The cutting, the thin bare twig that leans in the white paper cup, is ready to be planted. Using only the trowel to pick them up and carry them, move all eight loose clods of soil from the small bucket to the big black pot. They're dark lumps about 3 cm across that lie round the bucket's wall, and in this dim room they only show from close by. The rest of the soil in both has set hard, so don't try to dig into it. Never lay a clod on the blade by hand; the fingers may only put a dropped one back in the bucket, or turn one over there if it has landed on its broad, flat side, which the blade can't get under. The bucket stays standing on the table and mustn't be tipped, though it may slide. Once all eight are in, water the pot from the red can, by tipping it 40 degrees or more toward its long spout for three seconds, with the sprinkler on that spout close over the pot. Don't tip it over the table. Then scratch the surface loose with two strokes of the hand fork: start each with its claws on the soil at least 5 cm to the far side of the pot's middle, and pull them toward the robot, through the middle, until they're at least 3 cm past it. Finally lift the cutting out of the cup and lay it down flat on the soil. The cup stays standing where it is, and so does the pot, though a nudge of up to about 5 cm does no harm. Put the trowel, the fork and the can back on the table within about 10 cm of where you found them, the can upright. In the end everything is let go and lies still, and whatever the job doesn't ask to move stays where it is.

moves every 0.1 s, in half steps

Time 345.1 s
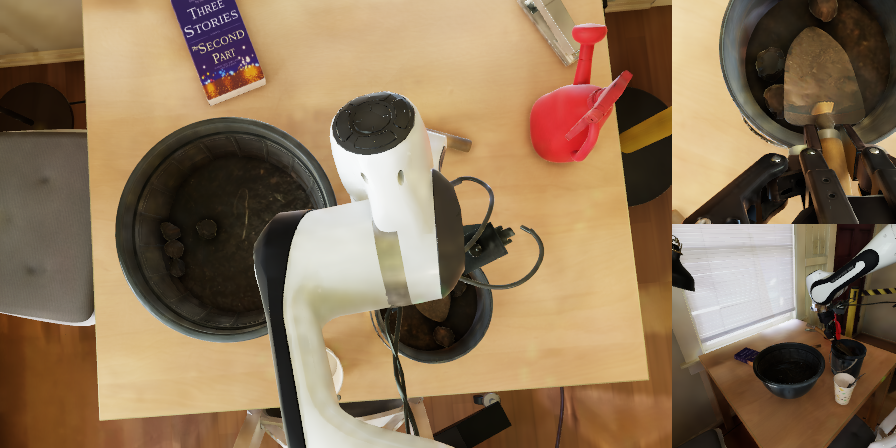C584 R518698256518593470411502454021e516585167

R494502499
R496500499
hold
hold
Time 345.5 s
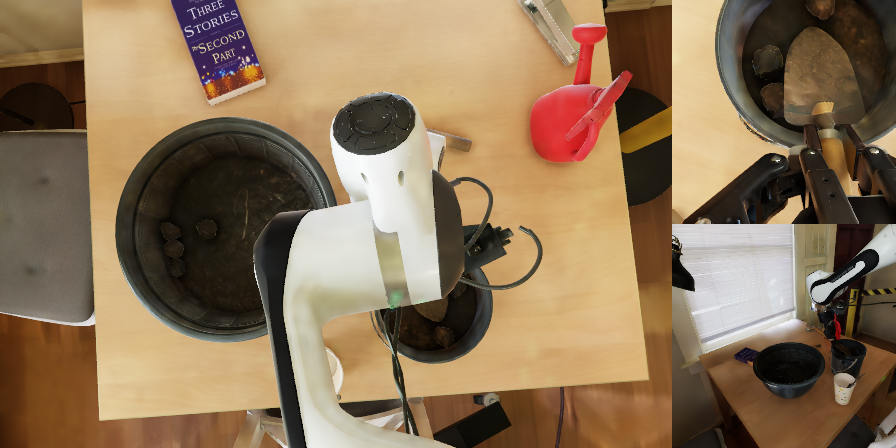C584 R517698256517594470411501454021e516585167

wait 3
R499500496502502500490
R495498493506502501490
R495502491
R498504488
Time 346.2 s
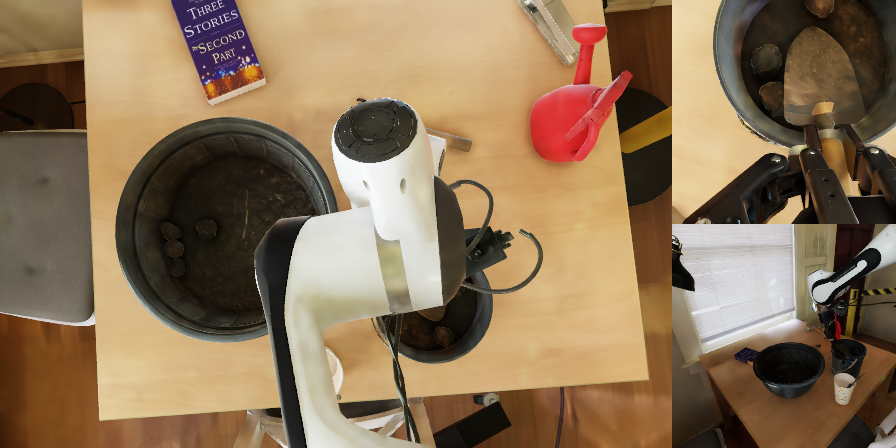C584 R517698255517594471411502454021e517584166

R500508484500502498490
R505512483497502495490
R507514483495502495490
R509514481493502493490
